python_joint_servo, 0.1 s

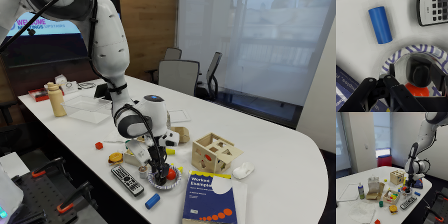R joints -16 42 -4 -129 9 171 -13, 466 -184 82, -1 -1 -100, 28 96 -1, 55. Camera 34 -595 659, 70 57 -43, 63 -78 -1
arm.servo_j([-0.286, 0.724, -0.062, -2.259, 0.157, 2.982, -0.220])
arm.gripper.move(0.055)

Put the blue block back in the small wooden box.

arm.servo_j([-0.444, 0.707, -0.014, -2.367, 0.054, 3.081, -0.446])
arm.gripper.move(0.054)
